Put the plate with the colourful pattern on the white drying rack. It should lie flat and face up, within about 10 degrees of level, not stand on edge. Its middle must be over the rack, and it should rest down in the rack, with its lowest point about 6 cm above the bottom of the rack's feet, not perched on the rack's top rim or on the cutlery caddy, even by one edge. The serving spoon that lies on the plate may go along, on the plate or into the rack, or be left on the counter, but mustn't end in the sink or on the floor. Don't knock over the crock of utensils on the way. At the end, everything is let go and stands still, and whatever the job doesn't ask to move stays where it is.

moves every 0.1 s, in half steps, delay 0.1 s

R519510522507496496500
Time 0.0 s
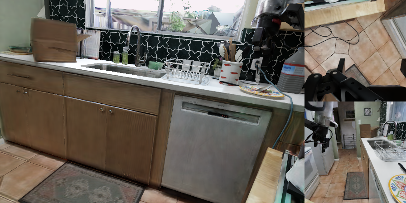C519 R601509416488593466423470444088e680448343

R536520546517490493500
R552526564522486489500
R559532574526484488500
R564534577526484488500
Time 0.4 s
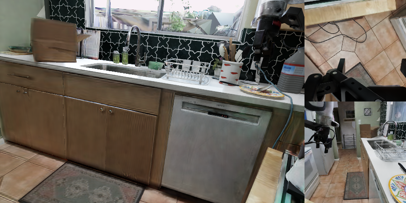C519 R606511422493596473424477439088e680448343

R564534577526484488500
R565534579526482488500
R565532579528482488500
R564532577528482488500
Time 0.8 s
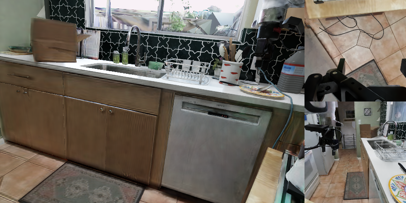C519 R615516433501599485428491431088e680448342

R566532576528482488500
R566532576528482488500
R566532575526482490500
R565532573526482490500
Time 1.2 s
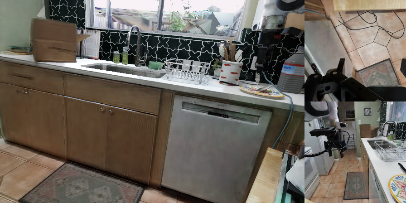C519 R625521446510600501434507425088e679448341

R567530572528480490500
R565530571528480488500
R565530571528480488500
R565530571528480488500
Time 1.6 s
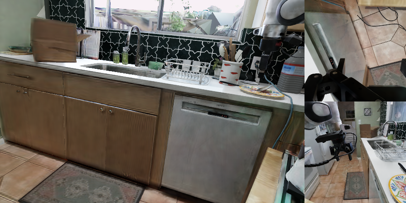C519 R634525457515598516441522422088e678448340

R565530571526482488500
R565530571526482488500
R565530573526480488500
R563532573525480486500
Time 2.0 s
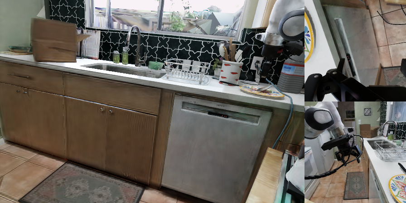C519 R641529466519594529448534422088e677448339

R563532573525482486500
R564534575525482486500
R563534573525482486500
R564534575525482484500
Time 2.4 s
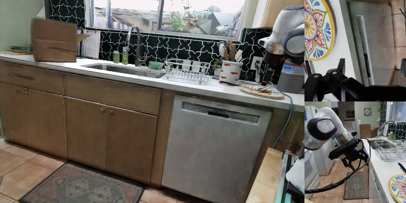C519 R651533479521586545459550424088e673445341

R564536575523484485500
R558536570521486487500e451456581
R543530554514490492500e463466573
R538522551512492492500
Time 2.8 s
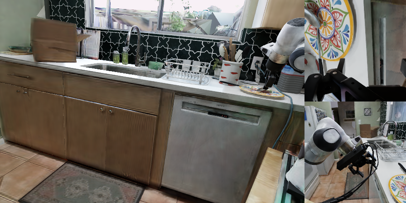C519 R660538487523579557469561427088e667441347

R534512552513492494500
R534510551513494494500
R532510547511494495500
R528510540509496495500
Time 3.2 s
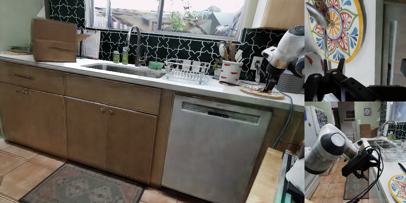C519 R663540492523575562474566430088e664438355

R523508537508496498500
R520506534508496498500
R519504530508496498500
R517504530506496498500
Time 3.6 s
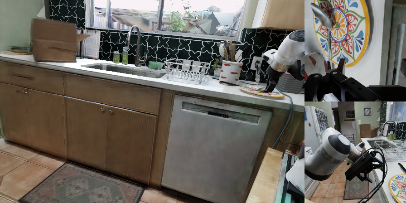C519 R666542495524572565476569432088e662436361

R515502529506496498500
R509500524
R504498520
R501498516
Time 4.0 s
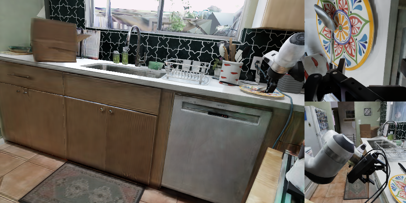C519 R668542497524570567478571433088e661436364

R500496515
R501496512
R501496512
R501496510
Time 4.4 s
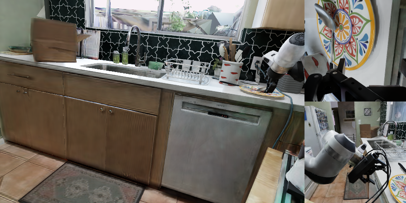C519 R668542498524570567478571433088e661436365

R500498508
R499500504
hold
hold
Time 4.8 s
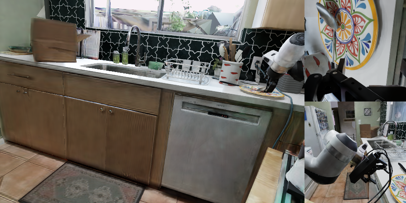C519 R668542499523570567478571433088e661435366

hold
hold
hold
R513506517501500502460
R529514535501500502460
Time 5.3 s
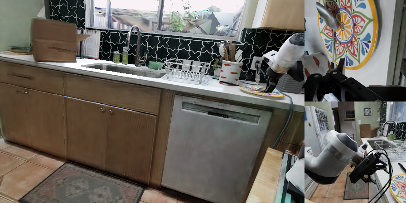C519 R668542499523570567478571433087e661435367

R540522553500500500460
R546528564499500498460
R544534571498500499460
R535536569498500499460
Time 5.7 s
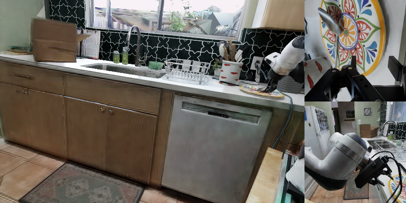C519 R674545504522570568477572434050e660435376

R528526559497500497460
R518518549498502494465
R515520544499502496475
R518534541498502499485
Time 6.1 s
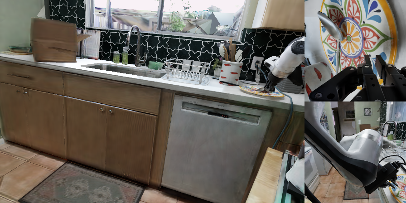C519 R678549511522569568479572434010e654436390

R517546530496502501495e475520570
R518558520497504503500e501520560
R516562512497504505500e520518548
R513558509500502506500e530516537
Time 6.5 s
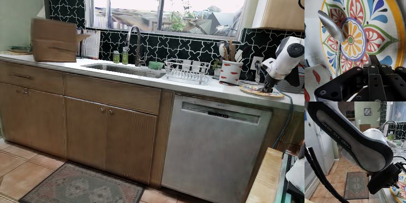C519 R679552514524570568480572433000e648438397

R507544510e533512526
R506530513e530508518
R498526494
R491526476
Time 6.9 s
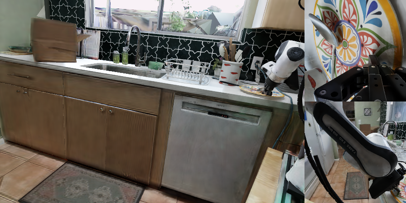C519 R681556515523570568477571434000e650439400

R484526461
R480524445
R476526432
R473526422
